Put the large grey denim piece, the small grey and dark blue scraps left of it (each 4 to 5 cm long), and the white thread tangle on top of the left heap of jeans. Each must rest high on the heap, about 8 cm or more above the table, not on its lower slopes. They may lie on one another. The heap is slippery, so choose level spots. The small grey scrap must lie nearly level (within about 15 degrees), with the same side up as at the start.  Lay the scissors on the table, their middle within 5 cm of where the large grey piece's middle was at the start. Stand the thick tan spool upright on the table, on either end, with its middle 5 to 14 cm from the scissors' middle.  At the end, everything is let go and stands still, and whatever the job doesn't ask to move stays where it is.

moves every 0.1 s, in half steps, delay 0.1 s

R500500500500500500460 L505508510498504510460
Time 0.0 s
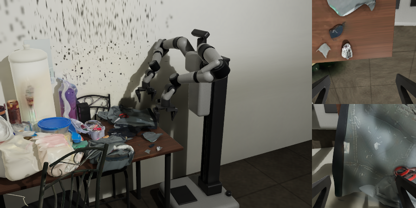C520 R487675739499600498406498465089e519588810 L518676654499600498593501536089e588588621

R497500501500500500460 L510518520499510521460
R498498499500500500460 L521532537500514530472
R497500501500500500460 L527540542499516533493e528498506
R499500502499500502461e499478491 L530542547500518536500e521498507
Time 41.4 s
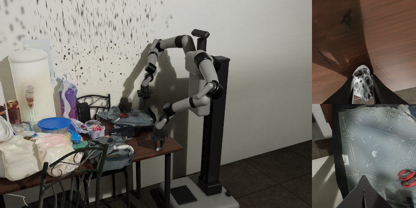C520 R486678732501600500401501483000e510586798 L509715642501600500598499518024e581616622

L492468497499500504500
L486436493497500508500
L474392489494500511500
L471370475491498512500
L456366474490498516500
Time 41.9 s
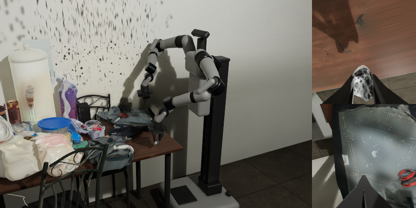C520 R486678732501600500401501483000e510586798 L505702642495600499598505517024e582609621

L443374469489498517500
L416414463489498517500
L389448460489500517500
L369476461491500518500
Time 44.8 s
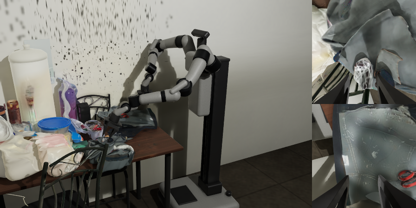C520 R486678732501600500401501483039e510587798 L436683617458589480588545514037e544618640

R481504476494510506500 L512472507
R460506452484522514500 L526442511
R443514418476532519500 L566430507503500492500
R443526409474538518500 L602434484504496484500
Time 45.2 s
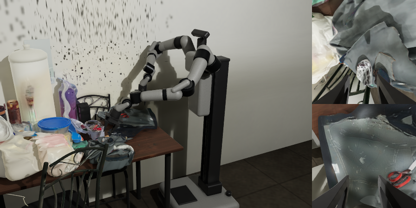C520 R479677725491599493401491494039e508594796 L438677622457589483588545513037e549616636

R439530397469538521500 L630460470506492477500
R443532394469538521500 L639482467510492474500
R443532394470540519500e503638427 L644492471510494472500
R442528390468540518500e517634411 L646492474510494472500
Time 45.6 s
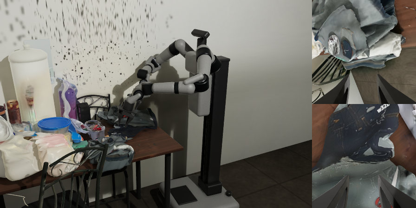C520 R463680706469593479407474525039e505619786 L461668620471595488593531517037e566606624

R437522386467540522500 L643492475510492472500
R435520385466540524500 L643490475510492472500
R442546396471532515500 L634490476510492474500
R438564407477524511500 L623488478509494476500
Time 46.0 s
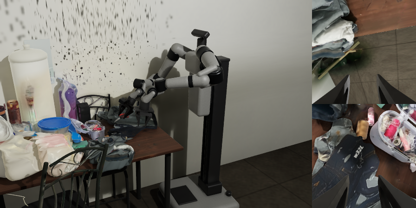C520 R448684685447580472423468555039e510643766 L489666616489599496597512523037e582594619

R436574441489514507500e517516412 L588492487508498484500
R445574459495506502500e513506424 L560494494506498489500
R467558467 L529498498
R485548477 L511500504
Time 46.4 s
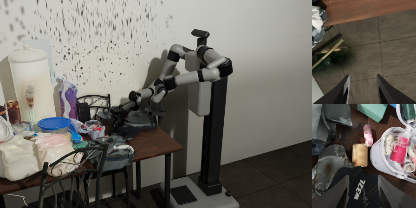C520 R435699675440575472430468564039e514647750 L505665612499600499596501527037e591586620

R489514490 L504502506
R494496494e506504489 L502502505
R498494495e506506494 L502502505
R500494494 L502502505
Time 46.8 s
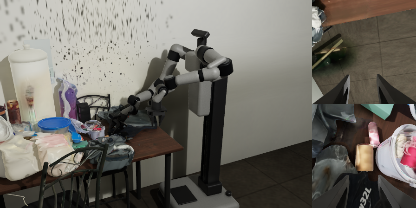C520 R433702673440575472430468564039e514646746 L505664613499600499596501526037e592585620

R506502496 L503502503
R506502496
hold
hold
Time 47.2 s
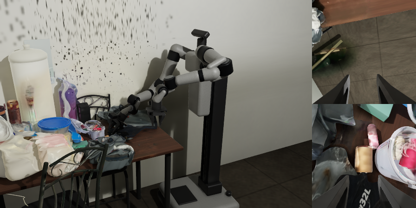C520 R433702673440575472430468564039e514646746 L505665613500600500596500526037e592585620

hold
hold
hold
hold
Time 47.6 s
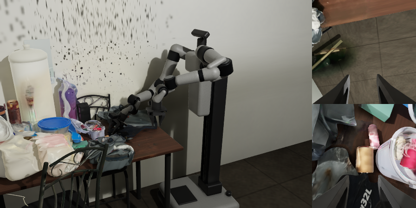C520 R433702673440575472430469564039e514647746 L505665613500600500597500526037e592585620

hold
R496506499
R492510499500502500500
R487516502
R484516503500504500500
R485514501500504500500e511506474
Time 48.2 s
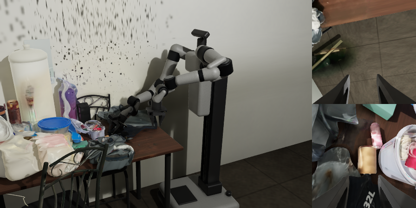C520 R433705672441576472430470565039e514646744 L505665613500600500597500526037e592585620

R484510496e512504472
R488514491
R496522494501502498500
R488518504
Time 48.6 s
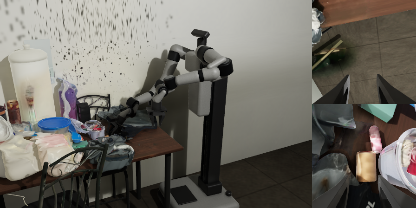C520 R430707671441575472431470566039e515646739 L505665613500600500597500526037e592585620

R484512498
R484508496
R486512497e501492479
R487518500e502490477
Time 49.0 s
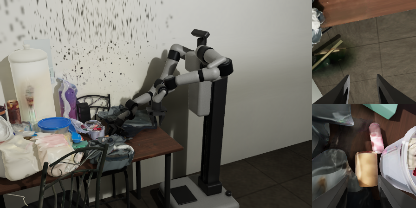C520 R428710671440575473432469567039e514643736 L505665613500600500597500526037e592585620

R494514498
R503514497
R499514502
R501514504
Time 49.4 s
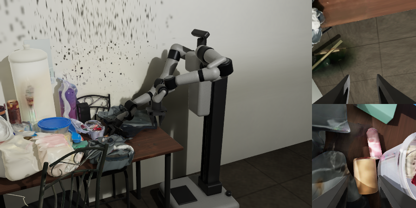C520 R426710670439574473432469567039e514642733 L505665613500600500597500526037e592585620

R502514505
R504512506
R506512506
R504512506
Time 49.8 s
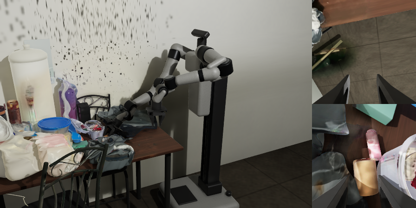C520 R425710669439574473433469567039e514640732 L505665613500600500597500526037e592585620

R505512504
R505510504
R505510504
R505508504
R505510504501500498495
R505510504501500498495
R505508504501500498492
R506510502501500498492
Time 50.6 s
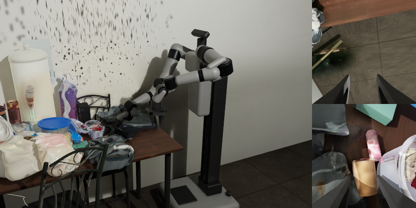C520 R425710669439574473433468567035e514640732 L505665613500600500597500526037e592585620

R506510502501500498492
R508512503501500498492
R507512505501500496495
R507512505501500498495
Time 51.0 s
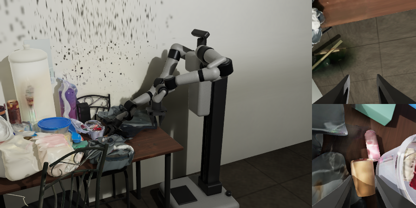C520 R425710670438574473433468567030e514640732 L505665613500600500597500526037e592585620

R508512503501500498506
R506510502
R508510503
R508512503
R506510500
R508510503
R507514505
R508510503
R508512503
R506510502
R508494503
R508478503
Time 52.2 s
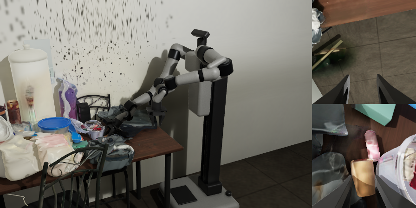C520 R425710669439574473433468567030e514641732 L505665613500600500597500526037e592585620

R508448503504496499500
R499416502507496505500
R529416498528482512500
R555430496547468517500
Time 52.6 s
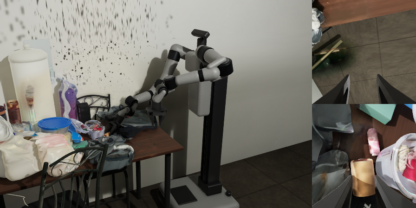C520 R430702670441577476429466562030e514644737 L505665613500600500597500526037e592585620

R572446496560460517500
R568454506563462519500
R564450500562460518500
R563450491558456517500
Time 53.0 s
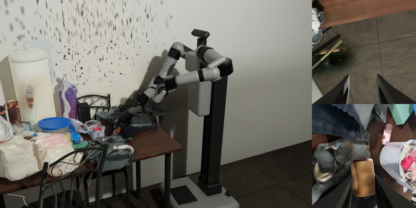C520 R447696669440580492421443521030e511638740 L505665613500600500597500526037e592585620

R553462494558454510500
R545476499558454504500
R538478495557454501500
R538478482553452500500
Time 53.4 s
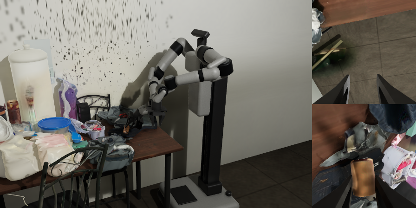C520 R461694670440579506423444470030e507621735 L505665613500600500597500526037e592585620

R544484480552450498500
R547488481553450496500
R547490481555450494500
R550490480555448494500
